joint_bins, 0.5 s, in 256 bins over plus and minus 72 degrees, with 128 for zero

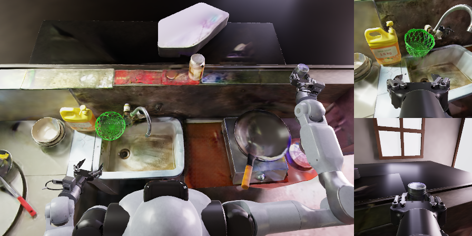R joints -130 -5 97 83 98 -15 14, 645 -663 403, 90 -31 -30, -33 -94 0, 53. L joints 120 -71 -71 -136 -26 30 27, 300 346 146, 79 -17 -59, -24 -97 -3, 90. Camera -5 2 1240, 44 -6 -90, -4 -100 5

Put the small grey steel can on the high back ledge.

122 121 125 122 132 138 128 34 128 128 128 128 128 128 128 255
